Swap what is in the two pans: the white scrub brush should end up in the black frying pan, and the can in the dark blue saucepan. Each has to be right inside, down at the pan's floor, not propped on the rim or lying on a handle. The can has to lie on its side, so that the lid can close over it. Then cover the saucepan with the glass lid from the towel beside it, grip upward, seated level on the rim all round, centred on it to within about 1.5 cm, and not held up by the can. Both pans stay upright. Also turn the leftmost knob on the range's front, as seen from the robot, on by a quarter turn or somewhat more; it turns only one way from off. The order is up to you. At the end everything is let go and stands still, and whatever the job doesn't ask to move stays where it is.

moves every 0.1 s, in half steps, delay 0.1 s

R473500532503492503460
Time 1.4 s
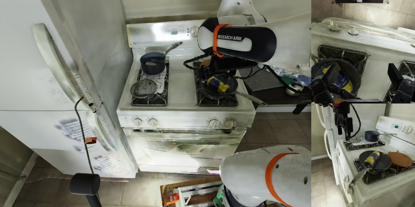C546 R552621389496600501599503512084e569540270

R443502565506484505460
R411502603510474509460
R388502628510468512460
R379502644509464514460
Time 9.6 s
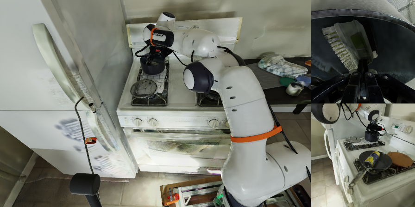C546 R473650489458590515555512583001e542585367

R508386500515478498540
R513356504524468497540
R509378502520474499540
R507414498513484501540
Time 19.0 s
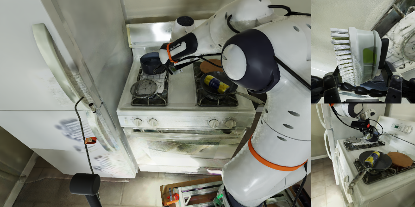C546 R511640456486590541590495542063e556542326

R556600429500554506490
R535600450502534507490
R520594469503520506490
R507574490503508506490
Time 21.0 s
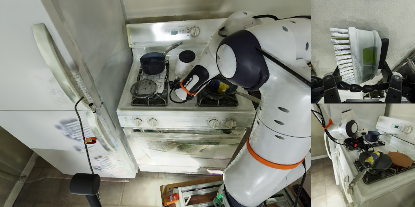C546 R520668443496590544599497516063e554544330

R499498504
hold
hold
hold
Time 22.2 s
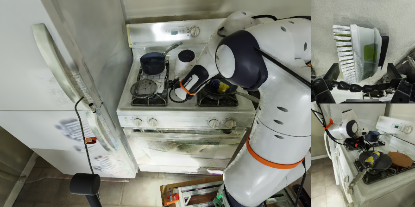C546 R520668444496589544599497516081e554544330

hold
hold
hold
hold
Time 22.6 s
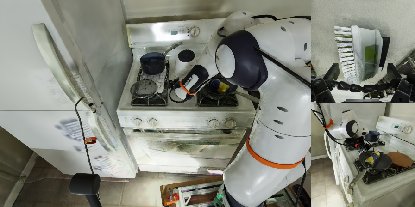C546 R520668444496590544599496516081e554544330

R499462499
R499426499
R500380497499492501500
R503346494496482502500
R535342483494472500500
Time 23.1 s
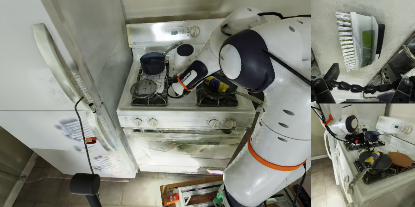C546 R519657446495590543598497517081e557542324

R564352472492464500500
R606402458492462500500
R634446451492464500500
R652486446494466500500
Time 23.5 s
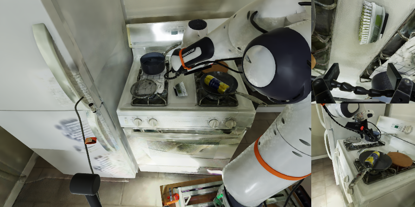C546 R527639443490592538595498531081e562538313

R657512440494468500500
R651520438496470502500
R643518438496470502500
R622512446497474503500
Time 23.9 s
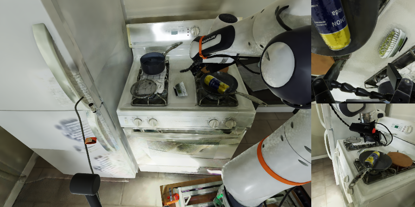C546 R551639438486594532589498545081e567537307

R604508451499476504500
R576504461500482503500
R557504468500486503500
R532502477503490503500
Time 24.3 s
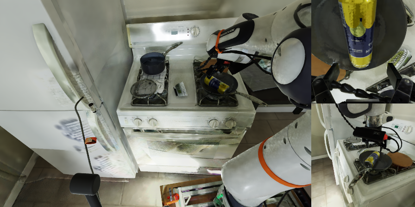C546 R567640432483594528585500553081e571537304

R515502484503494503500
R506502487504496504500
R505502486504496504500
R504500487504496504500
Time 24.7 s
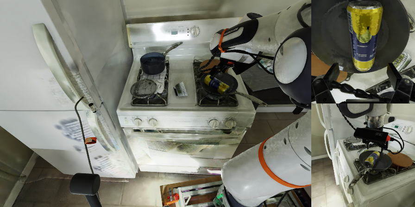C546 R569641431482595527583500555081e571537303

R505500488
R507498490
R507498493
R506498497
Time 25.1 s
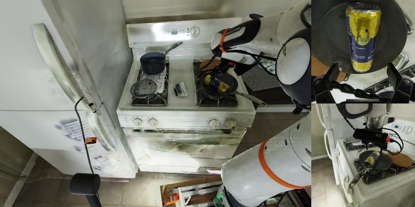C546 R569641430480594527582501557081e572536302

hold
R500502506
R500502506
R500502506
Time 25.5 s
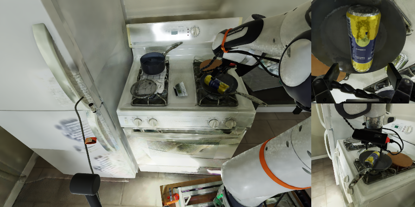C546 R570640429480594529582500557081e572536301

R499502504
R499502504
R499502504
R499502504
R499502504
R499528504
R499548504
R497562503
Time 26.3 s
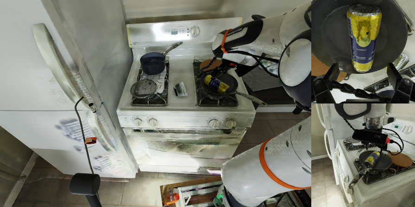C546 R570641430480594529583500557081e572536301

R499552501
R499544501
R499534501
R499530501
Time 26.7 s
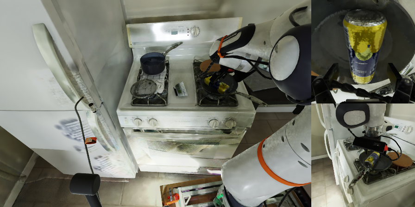C546 R570649430481594529583500556081e571537306

R497528500
R497524500
R497522500500500500500
R500520500
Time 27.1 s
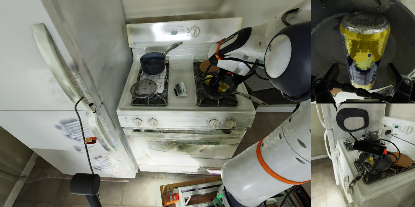C546 R570653430481594529583500556081e570537308

R500520500
R500518500
R499512499
R497506500
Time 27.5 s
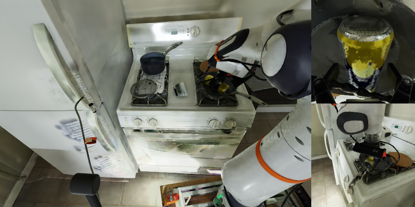C546 R570656430481594529583500556081e570537310

hold
hold
hold
R499500499500500500460
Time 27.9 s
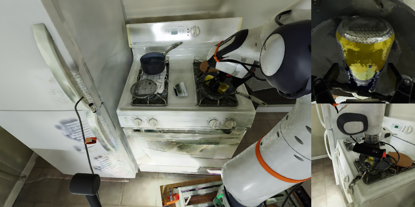C546 R570657430481594529583500556081e569537311

R500500500500500500460
R500500500500500500460
R500500500500500500460
R500500500500500500460
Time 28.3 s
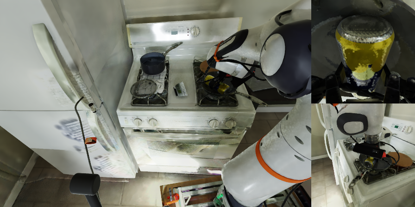C546 R570657430481594529583500556058e569537311

R500500500500500500460
R500500500500500500460
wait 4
R494458503
R488418508
R456378527
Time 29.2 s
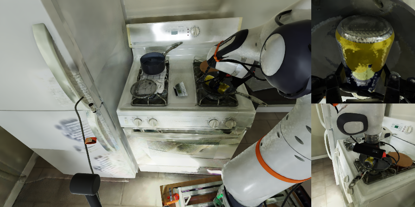C546 R570656430481594529582499557058e570537310

R427348547
R393356570
R373380582
R363416594
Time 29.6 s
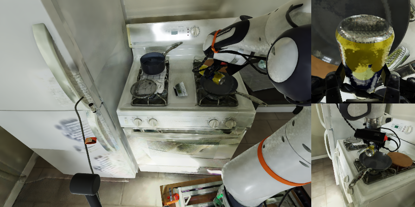C546 R559639437479593530582499558058e569537307

R360446603494504497490
R362466612493504496490
R362474618493504496490
R363476624493506496490
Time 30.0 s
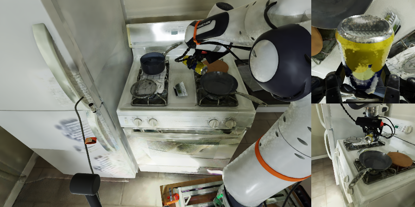C546 R534631450477593530581500559058e562539317

R361474625494506495490
R358478625494506495490
R358484625496506496490
R361494625496506496490
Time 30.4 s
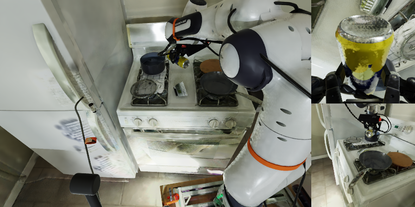C546 R515629463477593529580501559058e554545330

R365504624496508496490
R378510616497508494490
R389512610497508494490
R407508596498508496490
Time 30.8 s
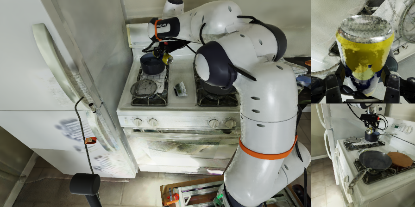C546 R494631476478593528580501560058e545556344

R423504587497508497490
R447496570497508497490
R463492558498508496490
R482488543500508497490
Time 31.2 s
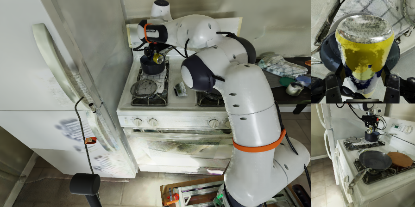C546 R481635486478594528580501560058e538569355

R496484531500510497490
R505484521499510499490
R510482512497510497490
R513482509497508497490
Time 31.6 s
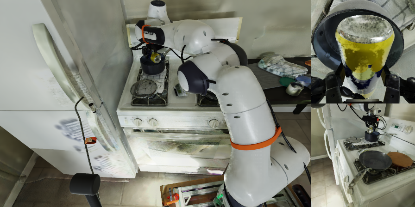C546 R478635489478593529580500560058e536575359

R516484509497508497490
R513484509499508499490
R509488508
R503492506
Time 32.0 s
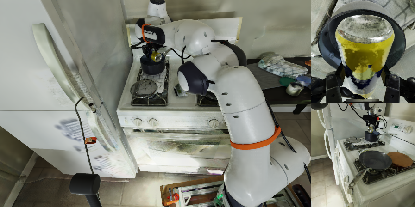C546 R480633490481594528582500557058e536576360

R499496501
R496500499
R496502499
R497502497
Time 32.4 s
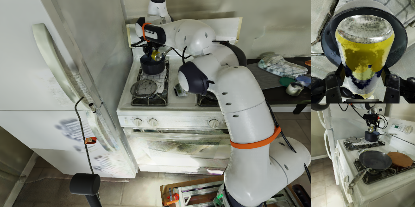C546 R480633491480594528582500557058e536577360

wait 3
R501504499501500501490
R500510500503500503490
R500518500
R500528500
R500542497
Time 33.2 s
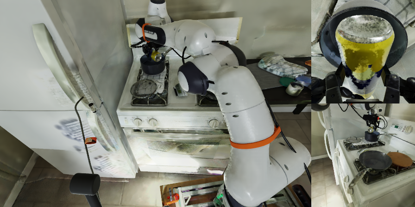C546 R480634491480594528582500557058e536577360

R500552497
R500562497
R500566497
R500560497
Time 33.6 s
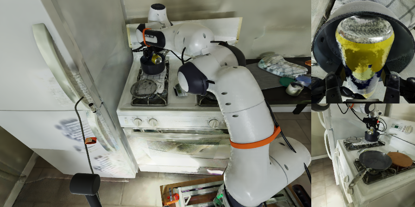C546 R480641491480594528583500556058e536577360

R501552496
R501542496
R501532496
R501526496
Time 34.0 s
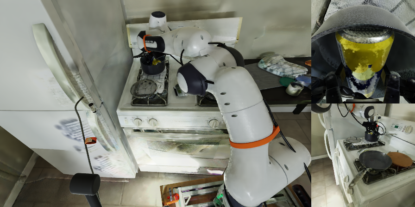C546 R479649491480594528583500556058e536578361

R501522496
R501522496
R501522496
R501524496
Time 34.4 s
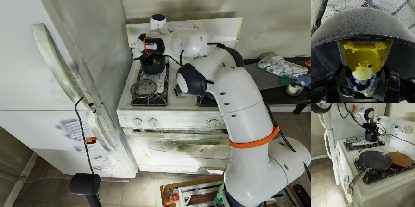C546 R479652491480594528583500556058e536579361

R501520496
R501514496
R501508496
R501506496
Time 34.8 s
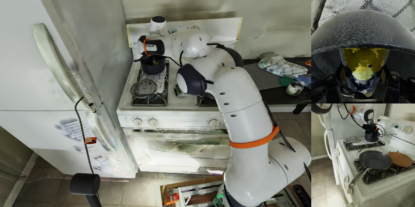C546 R479654491480594529583500556058e535579361

R501506496
R501506496
R501506496
R501506496
R501506496
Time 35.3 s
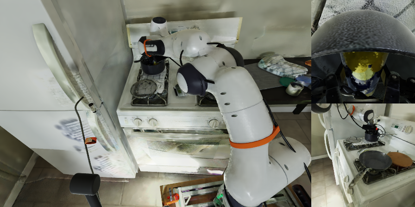C546 R479654491480593530583500556058e536578361

R500504494
R500504494
R501504496
R501504496
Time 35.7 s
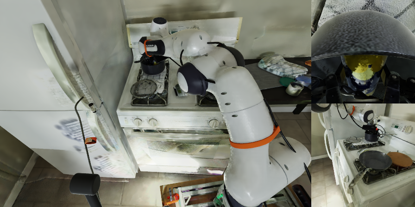C546 R479654491479593530582500557058e536578361

R501504496
R501504496
R501504496
R501504496
R501504496499498499514
R501504496499498499507
R501504496499500499507
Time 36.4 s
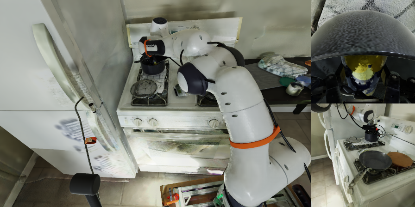C546 R479654491479593530582500557061e536578361

hold
R499494501
R497490503
R497490503
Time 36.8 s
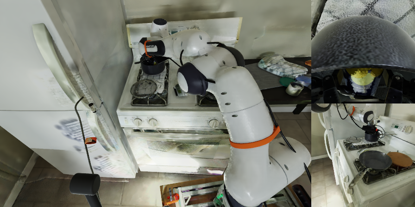C546 R480656490479593529582501557065e536578361

R499490504
R500492503
R500496503
hold
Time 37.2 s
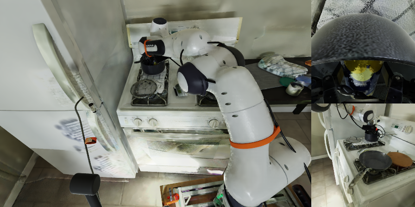C546 R479654490479593530582501557065e536577360

R504468498
R507436495
R508396491
R512370490
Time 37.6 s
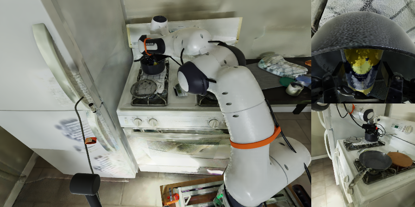C546 R479650490478593529582501558065e536576359

R509378473501486499500
R502400459501472499500
R492446438500448497500
R484484420500430497500
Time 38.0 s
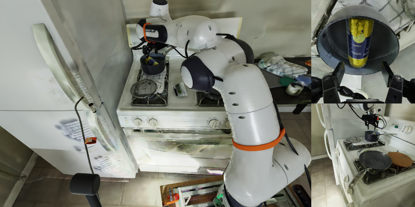C546 R479631486476593528577500564065e539569356

R479508408499418499500
R479516402499414501500
R478514396499412501500
R478510396500410503500
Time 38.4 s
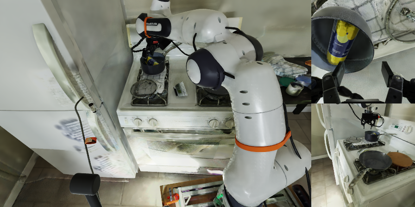C546 R474631474469593516547500588065e542564352

R480510398501410501500
R480512400501410501500
R480520406503410503500
R480526409502412504500
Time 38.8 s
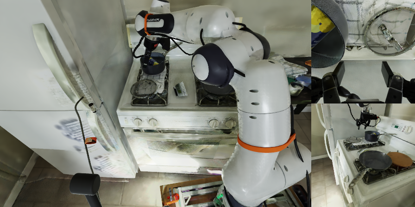C546 R470632459465594500504501600065e544560350

R482534416502414504500
R482540422502416504500
R486540436502426504500
R489540450502436504500
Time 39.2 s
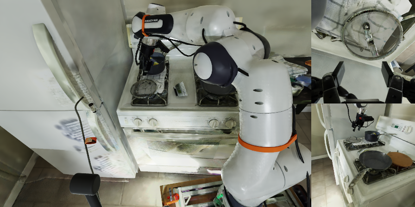C546 R466636445468593484461502592065e545560350

R494534471503450503500
R501530484503462503500
R504522498504476501500
R506516508504486501500
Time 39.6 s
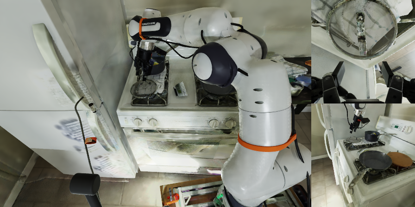C546 R464640438471593476440502580065e544561350

R508510512503492500500
R508508512
R506508514
R505508515
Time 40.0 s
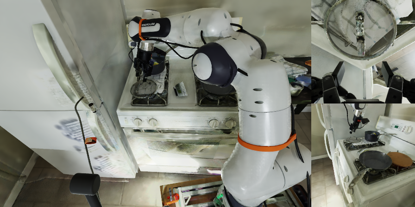C546 R464641437473593476437502578065e544561351

R504506517
R501506514
R498502511
R495500509
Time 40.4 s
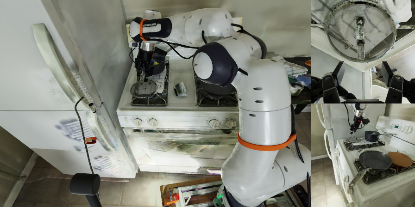C546 R466642438473593476436501577065e545561351

R493498505
R494498503
hold
hold
